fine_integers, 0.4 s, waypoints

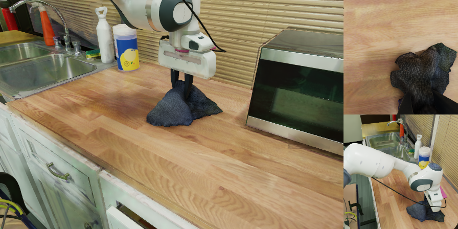R 609 -73 61, 0 0 -100, -10 -99 0, 29. Camera 33 -436 387, 71 49 -51, 57 -82 1
60901,-7288,6071,-31339,1645,-4,2947

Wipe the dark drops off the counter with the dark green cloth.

54540,-9951,5985,-31365,1260,42,0
